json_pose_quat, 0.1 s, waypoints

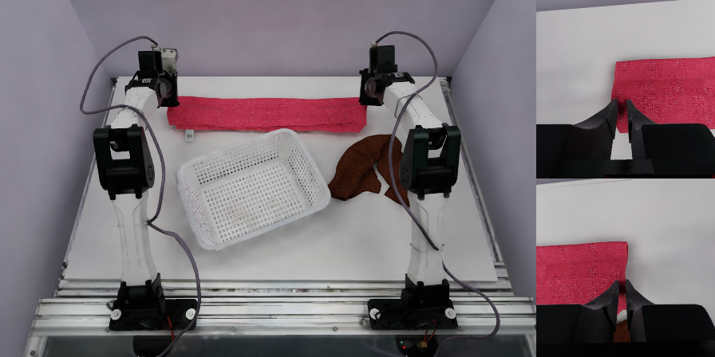R 606 -263 85, 66 -6 -75, -9 -100 0, 9. L 620 330 74, 70 -2 -71, -6 -100 -3, 9. Camera -166 32 953, 50 0 -87, 0 -100 0
{"right": {"position": [0.606, -0.263, 0.085], "rotation": [0.016, 0.934, -0.040, 0.355], "gripper": 0.009}, "left": {"position": [0.620, 0.330, 0.074], "rotation": [0.002, -0.925, 0.032, -0.378], "gripper": 0.009}}

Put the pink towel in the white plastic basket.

{"right": {"position": [0.608, -0.255, 0.146], "rotation": [-0.002, 0.920, -0.022, 0.392], "gripper": 0.000}, "left": {"position": [0.625, 0.325, 0.137], "rotation": [-0.003, -0.909, 0.020, -0.416], "gripper": 0.000}}
